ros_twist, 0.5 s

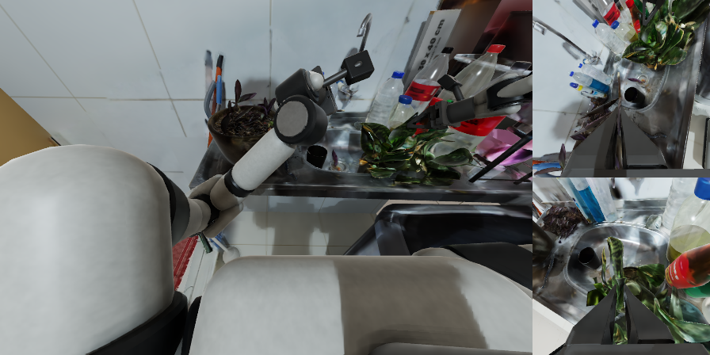R 562 -432 168, 63 36 -69, 29 -93 -23, 11. L 483 -93 256, 64 -59 -49, -74 -30 -61, 3. Base. Camera 63 59 421, 70 0 -71, 0 -100 1

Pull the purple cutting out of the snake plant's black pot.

right_twist: {linear: {x: 0.014, y: 0.031, z: 0.002}, angular: {x: 0.00, y: 0.06, z: -0.01}}
right_gripper: {position: 0.000}
left_twist: {linear: {x: 0.000, y: 0.000, z: 0.000}, angular: {x: 0.00, y: 0.00, z: 0.00}}
left_gripper: {position: 0.002}
cmd_vel: {linear: {x: 0.000, y: 0.000}, angular: {z: 0.000}}
